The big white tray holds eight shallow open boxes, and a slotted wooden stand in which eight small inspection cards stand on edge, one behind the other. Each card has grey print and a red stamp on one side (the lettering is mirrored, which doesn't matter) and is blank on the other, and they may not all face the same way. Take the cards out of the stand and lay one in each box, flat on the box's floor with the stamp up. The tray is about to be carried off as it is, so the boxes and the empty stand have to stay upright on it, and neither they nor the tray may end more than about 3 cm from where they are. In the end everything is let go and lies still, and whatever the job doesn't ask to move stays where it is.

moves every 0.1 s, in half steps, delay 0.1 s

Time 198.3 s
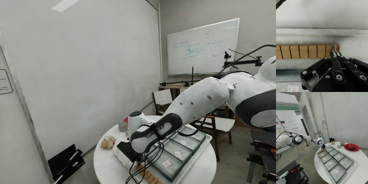C514 R486650391496600503434495575002e583531340

hold
hold
hold
hold
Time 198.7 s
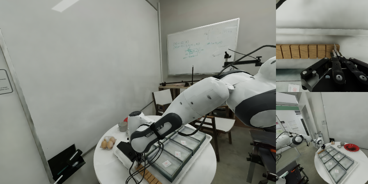C514 R487650391496600502434496575002e583531340

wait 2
R502486499
R503472497
R503450497
R505430497
R509410496
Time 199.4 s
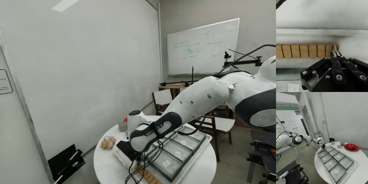C514 R486648391496600502434495575002e583529340

R514398491
R519408488499498498498
R522422485
R526450484
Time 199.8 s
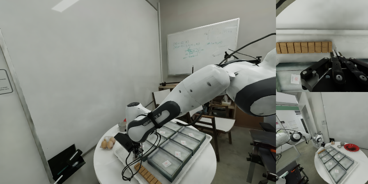C514 R483636392494600503435494576002e582521339

R528472484
R528486486
R524490485
R522490487
